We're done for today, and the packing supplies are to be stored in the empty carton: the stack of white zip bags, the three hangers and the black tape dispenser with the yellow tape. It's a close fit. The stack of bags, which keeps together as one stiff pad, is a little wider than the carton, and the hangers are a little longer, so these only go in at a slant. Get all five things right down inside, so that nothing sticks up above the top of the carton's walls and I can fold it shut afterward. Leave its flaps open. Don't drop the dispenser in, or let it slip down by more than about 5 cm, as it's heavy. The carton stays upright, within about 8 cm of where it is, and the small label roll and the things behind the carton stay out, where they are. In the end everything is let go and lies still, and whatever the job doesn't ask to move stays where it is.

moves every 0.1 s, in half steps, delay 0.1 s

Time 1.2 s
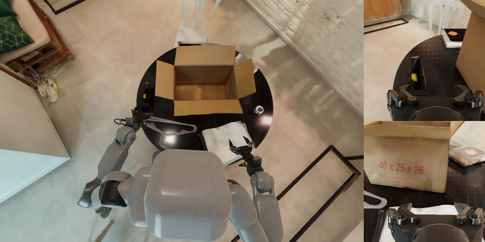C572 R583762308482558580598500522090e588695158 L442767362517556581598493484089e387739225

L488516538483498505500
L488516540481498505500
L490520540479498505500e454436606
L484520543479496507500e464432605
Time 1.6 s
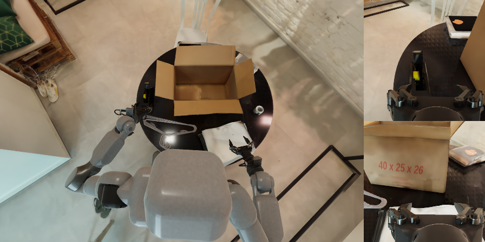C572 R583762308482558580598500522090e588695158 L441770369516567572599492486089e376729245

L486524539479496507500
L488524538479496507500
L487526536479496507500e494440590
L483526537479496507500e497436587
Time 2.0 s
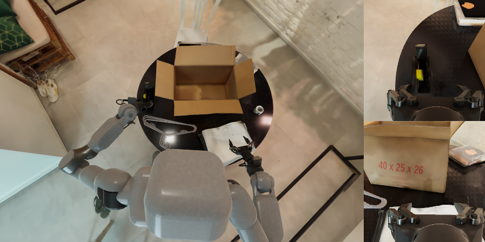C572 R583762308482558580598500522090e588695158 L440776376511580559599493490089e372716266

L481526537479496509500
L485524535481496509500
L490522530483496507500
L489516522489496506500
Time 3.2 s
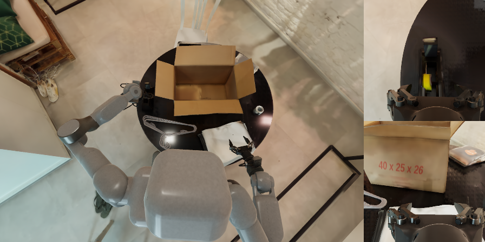C572 R583762308482558580598500522090e588695158 L437785387502593537600499496089e378695294

L497504507
Le501486506
Le501488504
hold
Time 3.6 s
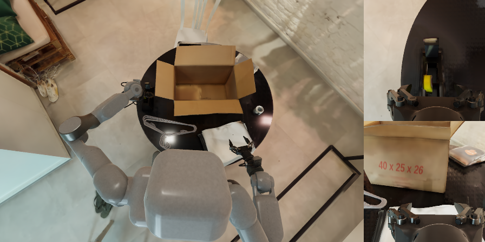C572 R583762308482558580598500522090e588695158 L436786388501593535600500496089e380693296

hold
hold
L501512506
L502524510
L498544512500502500500
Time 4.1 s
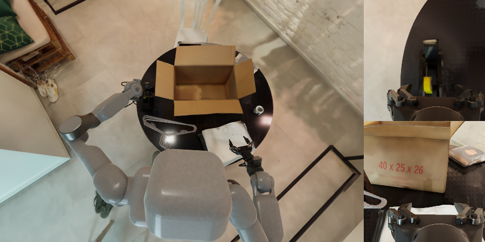C572 R583762308482558580598500522090e588695158 L436787389501593536600500496089e381692297

L497556517e522492525
L494554515e525484529
L490540516
L492532513
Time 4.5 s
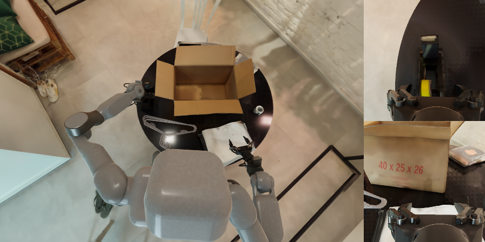C572 R583762308482558580598500522090e588695158 L437797392502593536600500495089e385692301

L495528509
L497518505498500500460e513482516
L498508500498500500460e511470517
L494498503500502502460
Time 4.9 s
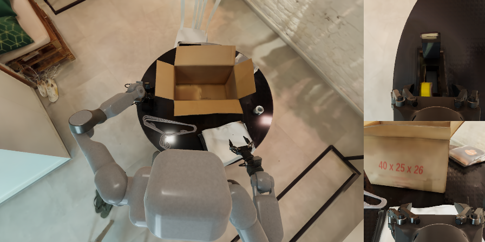C572 R583762308482558580598500522090e588695158 L437801393502594535600499495071e387692304

L498498502500502502460
L498498502502500500460
L498498502502500500460
hold
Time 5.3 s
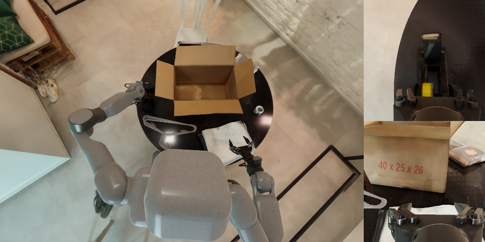C572 R583762308482558580598500522090e588695158 L436801393502594535600500495064e388690305

hold
L499490506
L500480510
L499456520
L499434533e506452515
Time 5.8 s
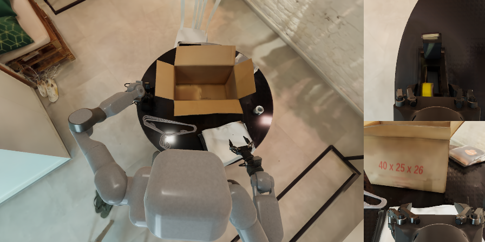C572 R583762308482558580598500522090e588695158 L436799394502594534600500494064e388688305

L499422543e509444517
L499422543
L500446528
L501464520
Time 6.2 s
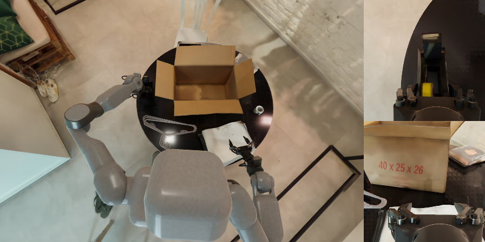C572 R583762308482558580598500522090e588695158 L435786400502594535600500495064e389680307

L504478512e510472511
L504484512e509476509
L502490510
L501494506
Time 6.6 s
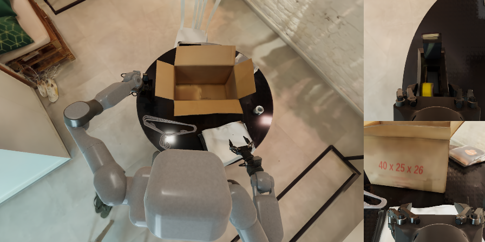C572 R583762308482558580598500522090e588695158 L435784401502594535600500495064e390677308

L503494506
L503494506
L503494506
L503494504
L502496502
hold
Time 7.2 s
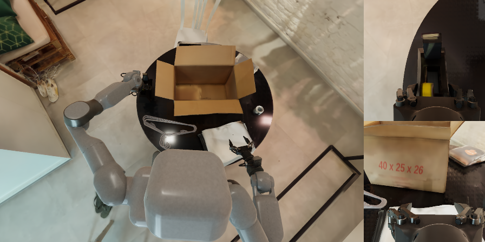C572 R583762308482558580598500522090e588695158 L435784401502593536600500495064e390677308

hold
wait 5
L496494503502504500490
L494490503504510499490
L490480502508520499490
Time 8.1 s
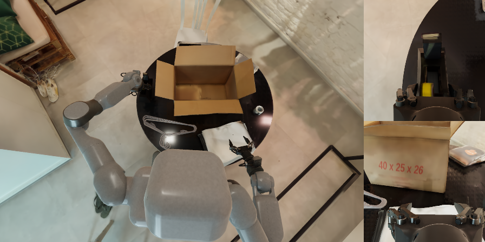C572 R583762308482558580598500522090e588695158 L436783402503593537600500492064e389676307

L488474500510528498490e479454483
L484466499510534496490e479444481
L480456501512536498490
L476452500510534500490
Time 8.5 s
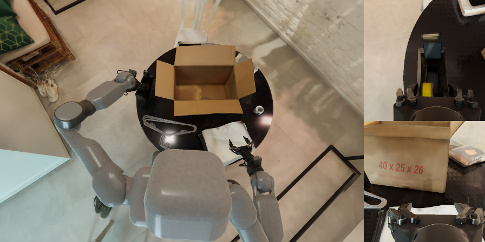C572 R583762308482558580598500522090e588695158 L434776403514590542595499470064e385669304

L481448497506536499490
L485434496502538500490e498438488
L476424500502536502490e507428493
L472404502501536506490
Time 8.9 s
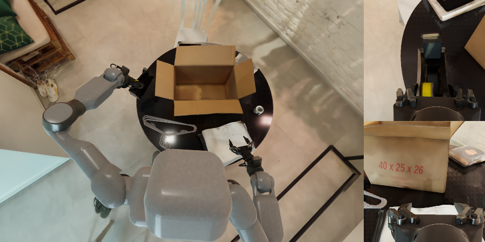C572 R583762308482558580598500522090e588695158 L431764402527588540583499445064e381659300

L475394498497534507490
L486386498497530507490
L490384500497526505490
L502384498497524505490
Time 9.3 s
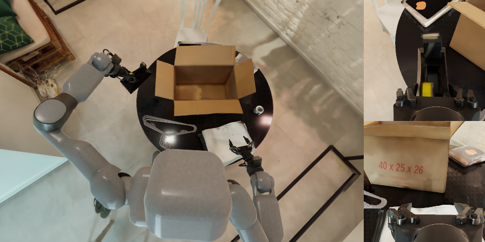C572 R583762308482558580598500522090e588695158 L429742400533590530566500425064e384646298

L510384496499520504490e538432498
L532396495498518502490e545436501
L546408495497518505490
L554438494497516505490
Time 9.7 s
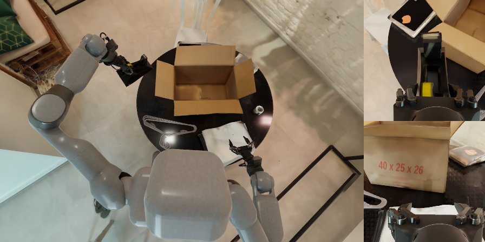C572 R583762308482558580598500522090e588695158 L436718398535591521552499414064e392633298

L556458497499514504490
L558476495499514504490
L564480496498514502490
L568486495498514502490
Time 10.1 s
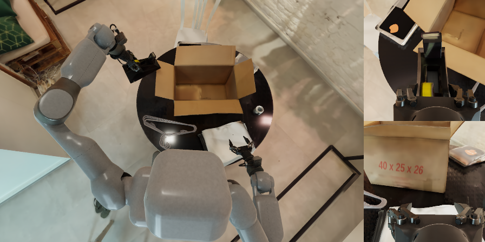C572 R583762308482558580598500522090e588695158 L448711397535592516542500409064e401628301

L568494495499512504490e553478516
L568502494499512504490e555480516
L562502494499512504490
L560506495498510502490
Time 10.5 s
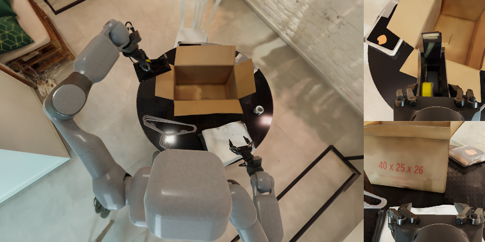C572 R583762308482558580598500522090e588695158 L461710395534593513534500406064e409625304

L568508495498510502490
L570510495500510502490
L568510495500510502490
L564514494500510502490e545500515
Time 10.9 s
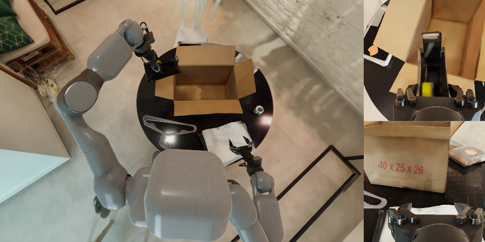C572 R583762308482558580598500522090e588695158 L477712394533594510525501403064e418625308

L568518494500510500490
L562522494500508500490
L560526495500506500490
L562526494500506500490
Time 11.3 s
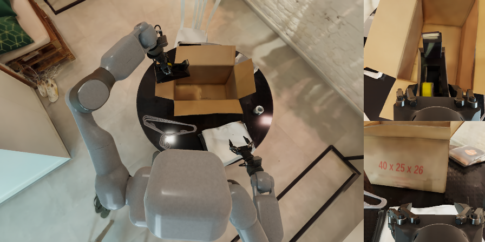C572 R583762308482558580598500522090e588695158 L491715392534594508518501402064e426626311

L564528494500508500490
L560532495500506500490
L560536495500506498490
L558540493
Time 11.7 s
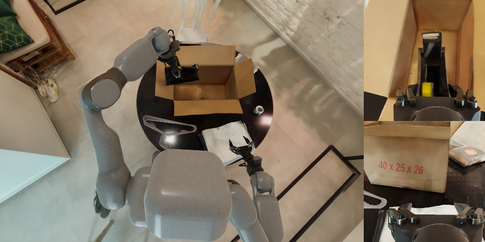C572 R583762308482558580598500522090e588695158 L502721391534594506513502401064e432629314

L556542495500504498490
L552546494e517538520
L548548495500502498490e513540520
L543554491
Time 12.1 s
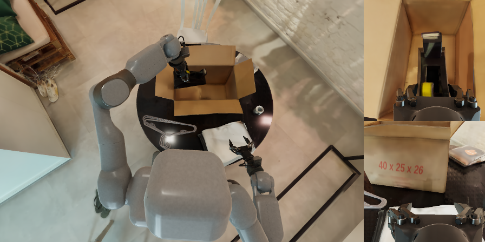C572 R583762308482558580598500522090e588695158 L514729389536593505510502401064e438635317

L539558492
L529566491
L521570491498496500490
L513572492e497548517
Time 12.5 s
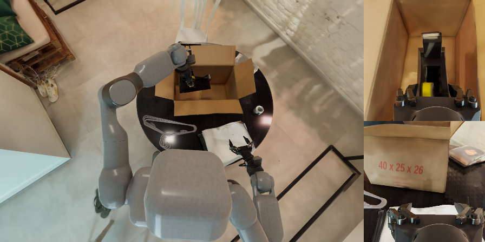C572 R583762308482558580598500522090e588695158 L521743388536593506510502401064e441643321

L510572488498496500490e495552517
L508574489496494499490
L504574489496494501490
L503574491498494502490
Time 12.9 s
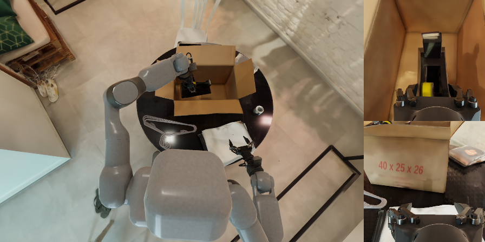C572 R583762308482558580598500522090e588695158 L523755386536593506513501401064e441651323

L505572493498494502490
L505574491
L503576493
L504576497
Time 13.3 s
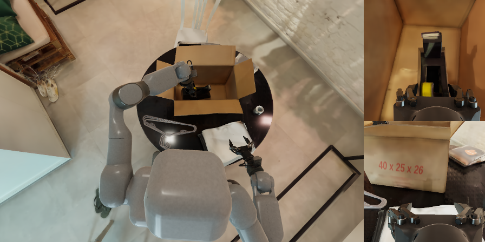C572 R583762308482558580598500522090e588695158 L525771384535593506516501401064e443661325

L504576497e509564505
L504576497e507568503
L507570495
L504544499
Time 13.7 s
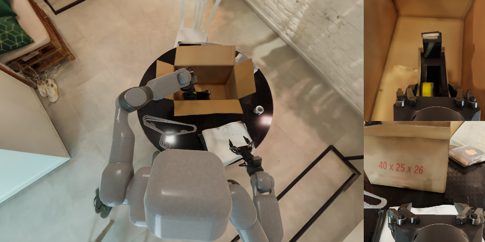C572 R583762308482558580598500522090e588695158 L526784384535594506516501401064e445671326

L504536499
L500540502
L497544496
L497526496
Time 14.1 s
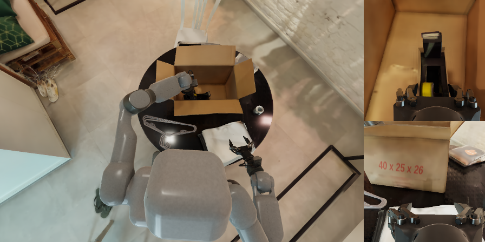C572 R583762308482558580598500522090e588695158 L527791383535593506516500401064e447677326

L498520500e500524498
L498522502e500528498
L499524494
L497518496
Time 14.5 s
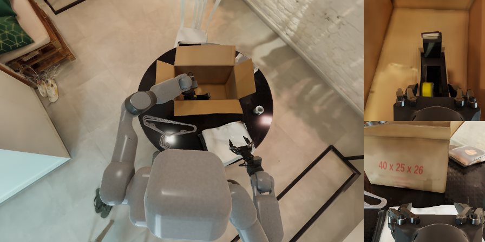C572 R583762308482558580598500522090e588695158 L527796383535594506516501401064e448681325

L500516498
L500518498
L501520496
L500518498
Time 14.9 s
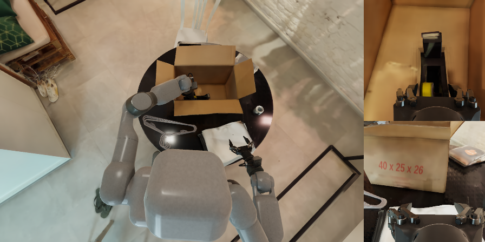C572 R583762308482558580598500522090e588695158 L527798383535593506516500401064e448683325

L498512500498500500516
L496506499498500500516e496512499
L496506499500500502513e494510499
L494512489
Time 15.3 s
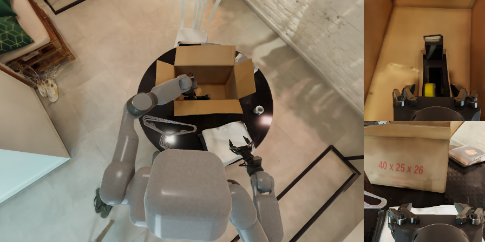C572 R583762308482558580598500522090e588695158 L528798385536593507516501401078e449685325

L494516487
L493510493
L496506499
L496502501
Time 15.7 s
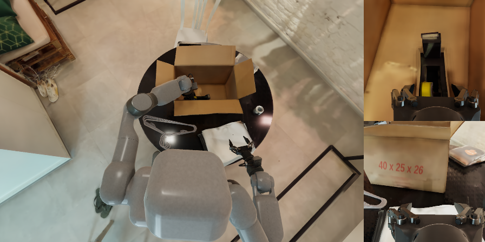C572 R583762308482558580598500522090e588695158 L527799383535593506516500401078e448685325

hold
hold
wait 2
R500504500501496496500 L500486500
R500506500503494491500 L496470501
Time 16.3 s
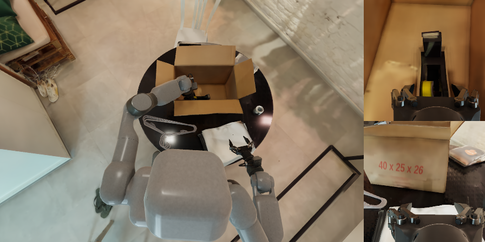C572 R583762308482557580598499522090e588694158 L527799383535594506516500401078e448685325

R501514496504490487500 L495444507
R501518496506486485500 L493428507
R501522494504486485500 L495424507
R501520496504486485500 L493428505500500498511
